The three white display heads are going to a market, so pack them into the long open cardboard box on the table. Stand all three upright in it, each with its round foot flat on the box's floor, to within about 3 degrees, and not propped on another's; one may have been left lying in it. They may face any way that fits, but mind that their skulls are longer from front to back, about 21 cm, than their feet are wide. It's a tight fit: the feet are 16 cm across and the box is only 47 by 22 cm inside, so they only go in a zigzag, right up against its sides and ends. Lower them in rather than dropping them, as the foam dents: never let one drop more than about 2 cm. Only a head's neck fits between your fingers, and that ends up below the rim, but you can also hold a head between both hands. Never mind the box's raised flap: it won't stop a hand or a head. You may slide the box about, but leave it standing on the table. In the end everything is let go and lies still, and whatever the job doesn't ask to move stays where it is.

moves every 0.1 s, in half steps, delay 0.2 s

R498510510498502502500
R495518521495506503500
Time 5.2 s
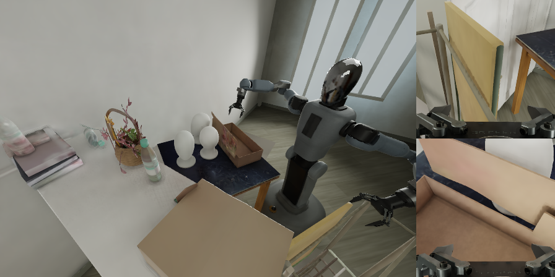C536 R556686576469582452417501556103e669634618 L660682350417556497496500600104e788656414

R488540544492514506492
R480554559492522508492e530492496
R479570573492528506485e530492496
R482576578495532505489
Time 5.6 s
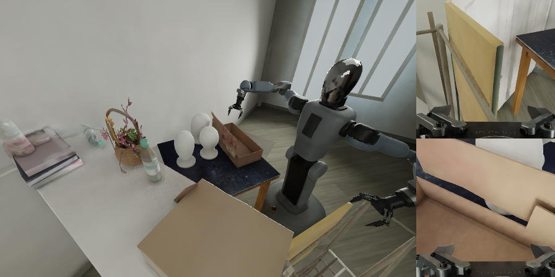C536 R554691581462579451421500561100e672636617 L660682350417556497496500600104e788656414

R482578580492532506485
R478574577492530508490
R478574579492532508486
R479572575493530511490
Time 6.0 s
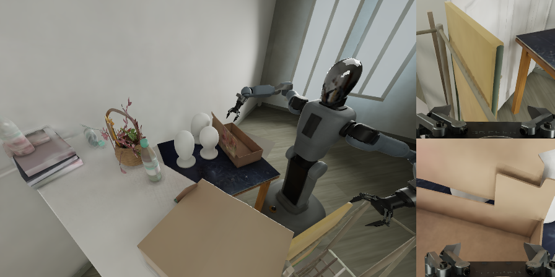C536 R549705596448574457436500577083e677638617 L660682350417556497496500600104e788656414

R483562564496526509485e503522497
R486552552496522507490e498518498
R490534537497514503485
R494524525498510502490
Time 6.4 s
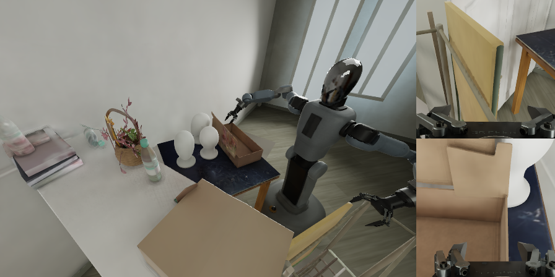C536 R545719610436568466452499588067e678643616 L660682350417556497496500600104e788656414

R495510513500504502493
R499504504
hold
hold
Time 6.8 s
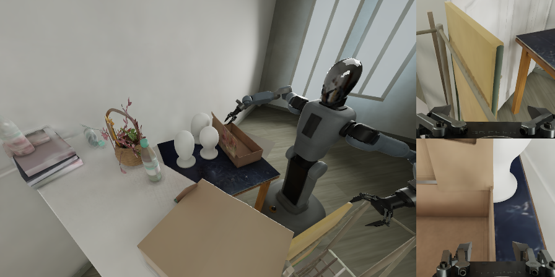C536 R544723614433567469457499590056e678645616 L660682350417556497496500600104e788656414

hold
R487512493
R474524488
R463534481500500500487
R457542482500502500487
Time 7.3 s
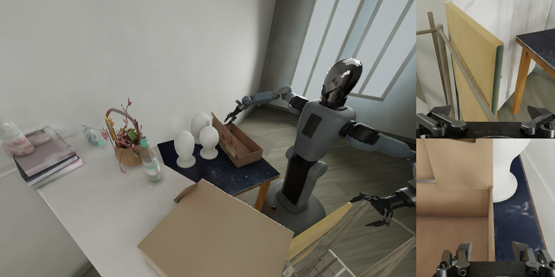C536 R542724614433567469457499590055e676645616 L660682350417556497496500600104e788656414

R463536483500500500478
R472528489500500500485
R486514499500502500460
R498506502500502500467
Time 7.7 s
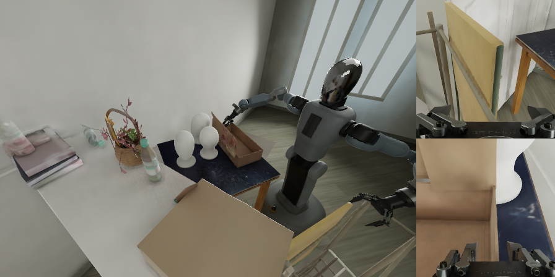C536 R535731610433567468457499590036e668647617 L660682350417556497496500600104e788656414

R500500502500500500479
hold
hold
hold
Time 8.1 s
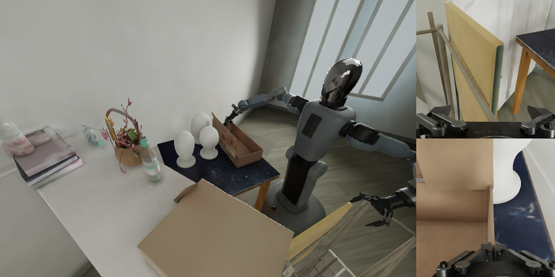C536 R534733610433567469457499590005e666648617 L660682350417556497496500600104e788656414

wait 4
R509500486500502500496
R519500471
R529500453500504500496
R533500444
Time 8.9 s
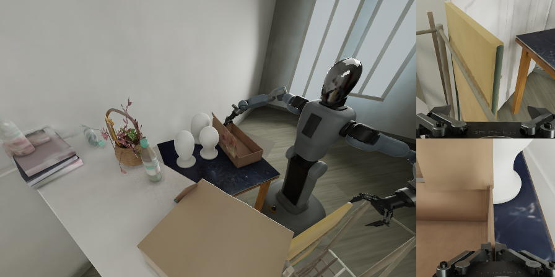C536 R535733609432567470458499591005e668648616 L660682350417556497496500600104e788656414

R535500438498502500496
R537500439498504500496
R537500439
R537500437498502500496
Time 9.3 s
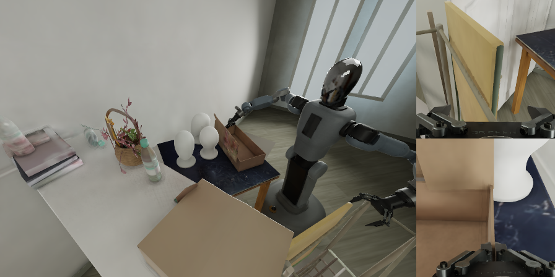C536 R540733599431567472461499592005e676649615 L660682350417556497496500600104e788656414

R537500439498504500496
R537500439
R537500437498502500496
R539500437498504498496
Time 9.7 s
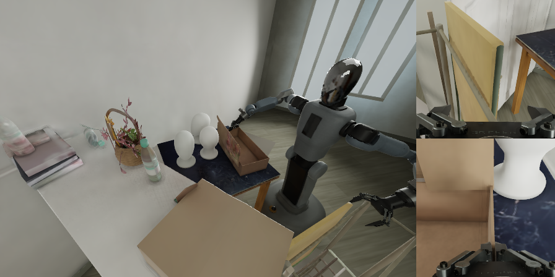C536 R547732589430567474465499594005e684651613 L660682350417556497496500600104e788656414

R538500439
R537500437500502500496
R530500449
R526500459498502500496
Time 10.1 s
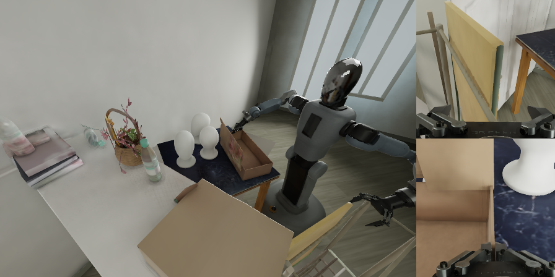C536 R554732578429567476468499595005e690651611 L660682350417556497496500600104e788656414

R515500479498502500537e504490501
R507500489498500500537e497488503
R505502497500500498531
R504502501500500498512
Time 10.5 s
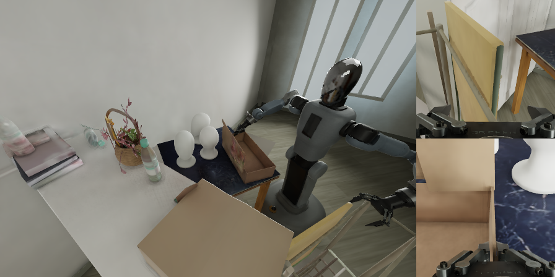C536 R557732572429566477469499595019e693651610 L660682350417556497496500600104e788656414

hold
hold
hold
hold
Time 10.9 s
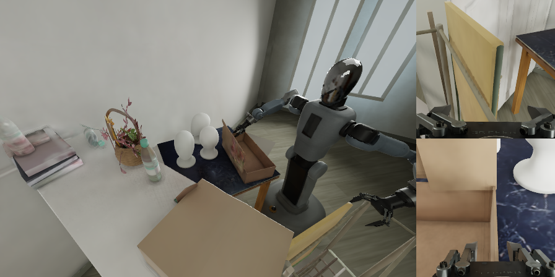C536 R557732572429567477468499595040e693650611 L660682350417556497496500600104e788656414

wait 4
R514488503
R525474508
R525462499500504500513
R517456489500506502513
R483456459499510504522e486496507
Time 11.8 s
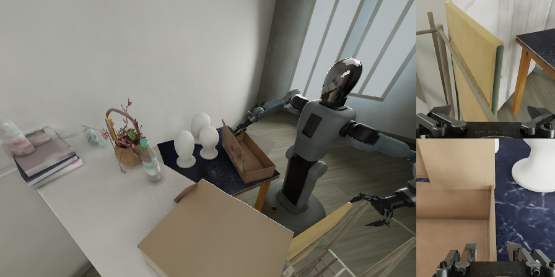C536 R561729573430567477469500595042e696649610 L660682350417556497496500600104e788656414

R452462440499514504516e444510520
R429468408499514504522
R416472401499518506515
R410476389498518508522e331534523
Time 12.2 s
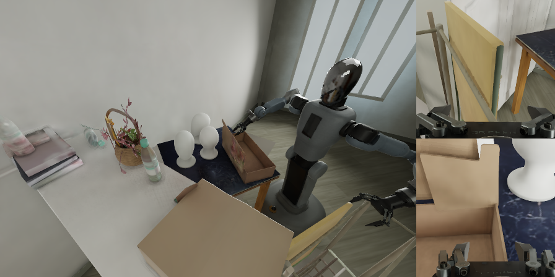C536 R556722566427566485479499598066e690649611 L660682350417556497496500600104e788656414

R412482390498520510516e299502516
R418496393500522510523
R420506400500524510515
R417518415503528513510
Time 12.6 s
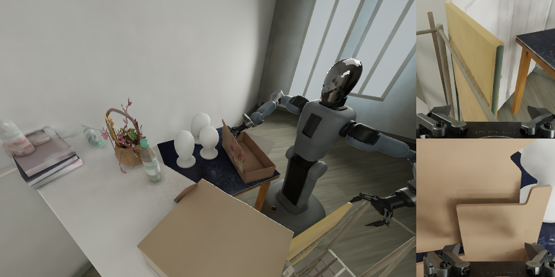C536 R538719546422563496496500600090e659657614 L660682350417556497496500600104e788656414

R403528421504538517500e416730362
R404538417503536521500e435730344
R416540417501530523500e445676346
R452534458501520515500
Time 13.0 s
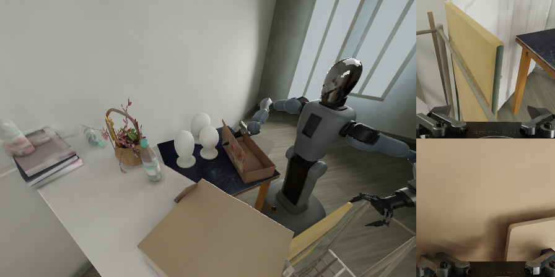C536 R525724535418555514515498599102e636672603 L660682350417556497496500600104e788656414

R475528502503516507500
R487512503501508504500
R496502501
R498496502
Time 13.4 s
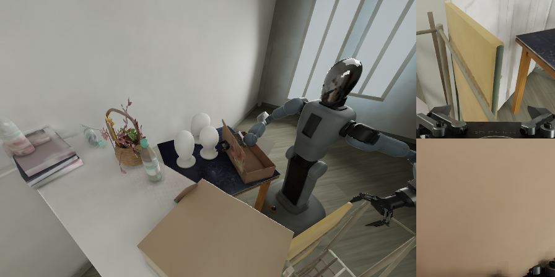C536 R516730527416548525528500596102e630694584 L660682350417556497496500600104e788656414

hold
hold
hold
hold
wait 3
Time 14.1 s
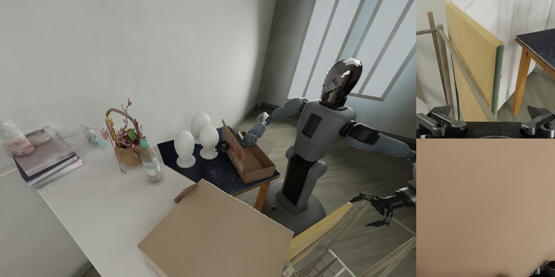C536 R516730527416547526529500596102e629694583 L660682350417556497496500600104e788656414

R485508503
R472516508
R453528516
R445534518
R442536522e494518474
R444534520e494518472
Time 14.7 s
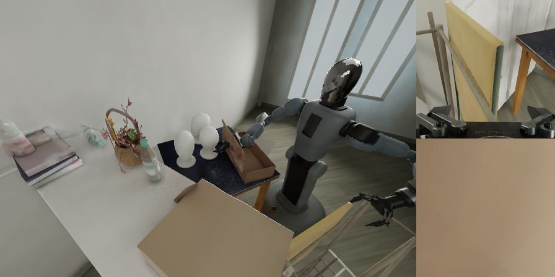C536 R507734530415547525529500596102e627695581 L660682350417556497496500600104e788656414

R457530517
R468520515
R484512507500500500460
R495506503500500500460
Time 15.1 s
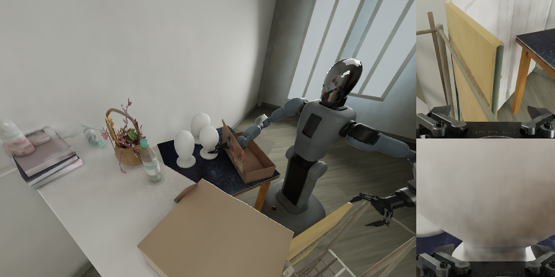C536 R499739532415547526529500596102e626696577 L660682350417556497496500600104e788656414

R500504498500500498460
R501504496500500498460
R501504496498500500460
R500504498498500500460
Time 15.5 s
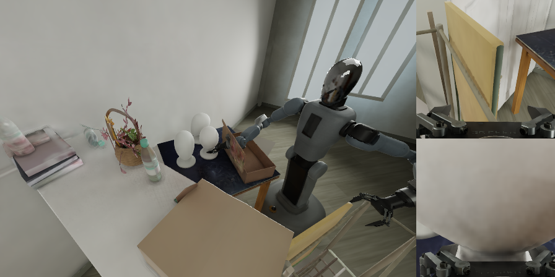C536 R497740533415547526529499596093e625696577 L660682350417556497496500600104e788656414

hold
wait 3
R502492490500494500490
R504482484500490500490
R506474466500478500490
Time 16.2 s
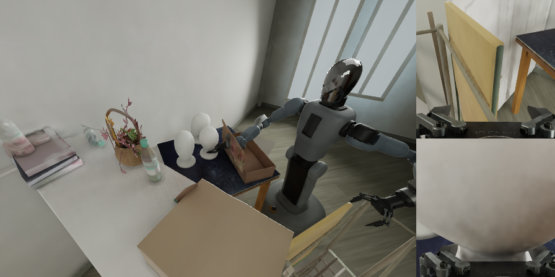C536 R497740533415547526529500596093e625696577 L660682350417556497496500600104e788656414

R505470452502470502490
R507466444501462504490
R508470436502458502490
R509472434502454502490e506466538
